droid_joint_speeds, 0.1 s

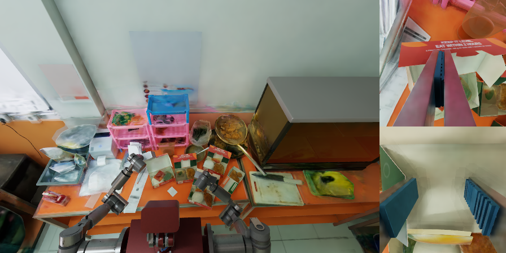R joints 139 -93 39 80 20 -105 -108, 447 -217 77, 30 -6 -95, -35 -94 -5, 48. L joints -131 -97 129 -86 -8 94 -60, 572 177 184, 48 -15 -86, 22 -94 28, 0. Camera -88 -70 1282, 66 -4 -75, -4 -100 2

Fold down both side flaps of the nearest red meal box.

[0.08, -0.06, 0.02, 0.01, 0.03, 0.01, -0.01, 0.35, 0.04, -0.04, 0.07, -0.03, 0.06, -0.01, -0.06, 1.00]
